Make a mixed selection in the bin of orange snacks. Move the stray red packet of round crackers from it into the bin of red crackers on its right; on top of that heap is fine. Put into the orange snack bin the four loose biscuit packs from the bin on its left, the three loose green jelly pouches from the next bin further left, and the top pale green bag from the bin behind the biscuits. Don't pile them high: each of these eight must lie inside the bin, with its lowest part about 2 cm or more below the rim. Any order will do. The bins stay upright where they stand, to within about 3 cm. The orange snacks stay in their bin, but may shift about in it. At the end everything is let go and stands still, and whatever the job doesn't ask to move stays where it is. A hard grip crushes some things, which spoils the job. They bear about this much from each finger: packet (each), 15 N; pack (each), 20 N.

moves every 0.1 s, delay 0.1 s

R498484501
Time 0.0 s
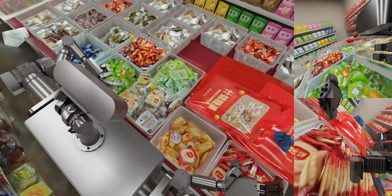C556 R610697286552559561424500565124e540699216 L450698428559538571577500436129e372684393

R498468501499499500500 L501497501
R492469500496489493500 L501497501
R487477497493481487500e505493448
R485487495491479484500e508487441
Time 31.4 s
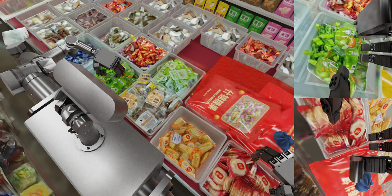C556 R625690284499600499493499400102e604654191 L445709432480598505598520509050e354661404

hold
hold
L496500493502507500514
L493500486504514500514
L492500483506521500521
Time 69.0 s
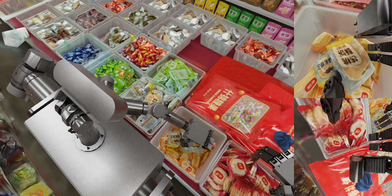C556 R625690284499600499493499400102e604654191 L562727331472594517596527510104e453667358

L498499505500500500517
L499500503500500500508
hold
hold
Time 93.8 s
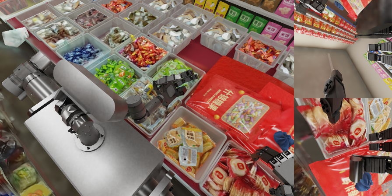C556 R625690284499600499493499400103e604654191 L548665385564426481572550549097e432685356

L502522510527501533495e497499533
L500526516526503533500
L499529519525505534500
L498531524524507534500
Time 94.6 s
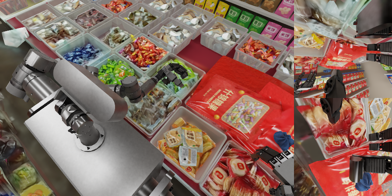C556 R625690284499600499493499400103e604654191 L546691403574542448529549582092e428678387

L490524542527513531500e499467544
L486516544526509527500e498469536
L482508545526505524500
L484503536520502517500
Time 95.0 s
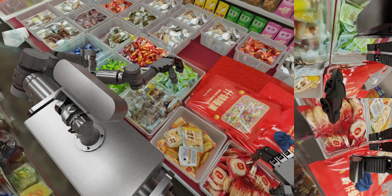C556 R625690284499600499493499400103e604654191 L540699421539586466525525594092e427667401

L487499527514500511500
L493499513507500506500
L498499503
L500500500
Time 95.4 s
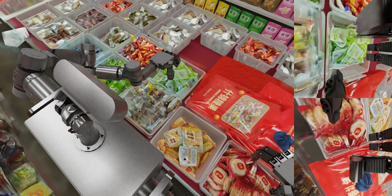C556 R625690284499600499493499400103e604654191 L537699428530593477523516596092e427663405

hold
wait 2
L506507507
L512513514
L517518519
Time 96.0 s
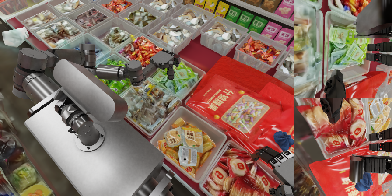C556 R625690284499600499493499400103e604654191 L538703432529593478522516596092e429663403

L522521520
L519519519
L516514514
L511510510
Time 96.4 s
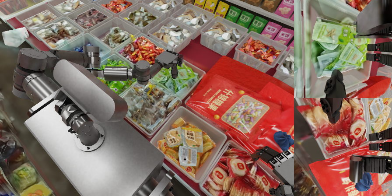C556 R625690284499600499493499400103e604654191 L546710440529593478522516596092e435663399

L508507507
L504503504
hold
hold
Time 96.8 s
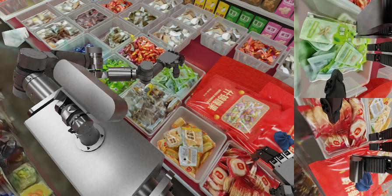C556 R625690284499600499493499400103e604654191 L547712442529593478522516596092e438662396

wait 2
L503510499501502499500
L506519498501503499500
L504522498
L503520498501502500500
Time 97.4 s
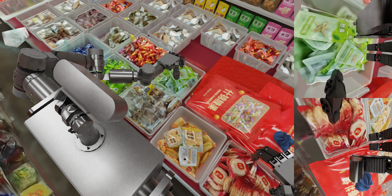C556 R625690284499600499493499400103e604654191 L549718442530593478525515596092e441663393

L502515498
L500510499
L500506499
L500504500
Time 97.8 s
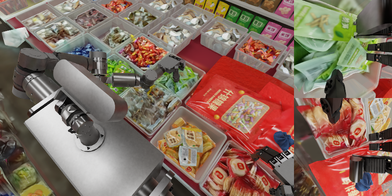C556 R625690284499600499493499400103e604654191 L550723442530593478526514596092e444663389

L500503500
L500504500
L500504500
L500503500
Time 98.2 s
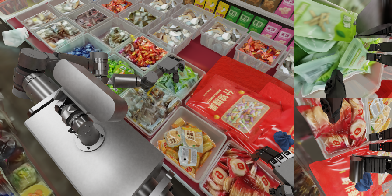C556 R625690284499600499493499400103e604654191 L550724442530593478526514595092e445663388

L500502500
L500502500
hold
hold
